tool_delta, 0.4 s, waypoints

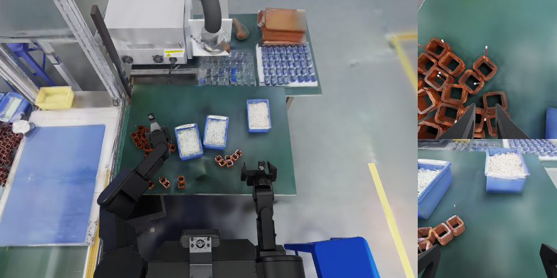R 201 1084 412, -2 39 92, 100 -3 4, 99. L -246 1113 578, -21 80 56, 94 0 35, 20. Camera 1175, 0 90 44, 100 0 0

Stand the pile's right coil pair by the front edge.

R499497500 L494499502500500500501
